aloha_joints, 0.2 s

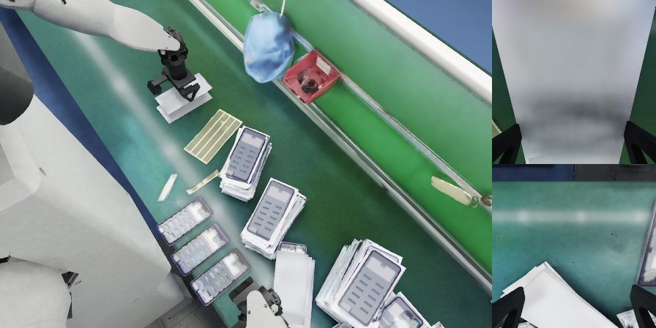R joints -32 -72 86 129 61 21 62, 232 -237 90, 0 0 -100, -5 100 0, 89. L joints 48 75 -87 -96 -65 -44 33, 429 459 68, 1 1 -100, -5 100 0, 84. Camera 202 -232 940, 25 35 -90, 82 -58 0
[0.832, 1.312, -1.513, -1.677, -1.128, -0.772, 0.577, 0.93, -0.550, -1.253, 1.503, 2.260, 1.071, 0.367, 1.090, 0.99]

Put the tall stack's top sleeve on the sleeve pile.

[0.806, 1.277, -1.531, -1.604, -1.188, -0.756, 0.502, 0.87, -0.550, -1.253, 1.503, 2.260, 1.071, 0.367, 1.090, 1.00]
